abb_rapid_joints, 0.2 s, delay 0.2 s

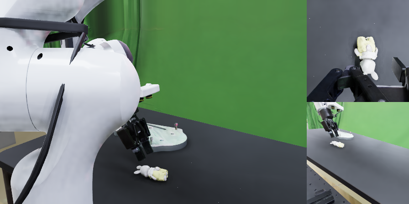R joints 41 17 -5 -137 -36 133 -47, 391 176 74, 7 -51 -85, -93 -34 12, 55. Camera -213 -379 488, 72 62 -30, 65 -76 0
MoveAbsJ [40.7,17.4,-4.9,-136.7,-35.5,133.1,-47.2], vmax, fine, tool0;
g_MoveTo 54.7;

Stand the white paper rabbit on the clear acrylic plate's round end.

MoveAbsJ [51.3,24.8,-5.2,-130.8,-44.3,121.3,-30.2], vmax, fine, tool0;
g_MoveTo 54.5;
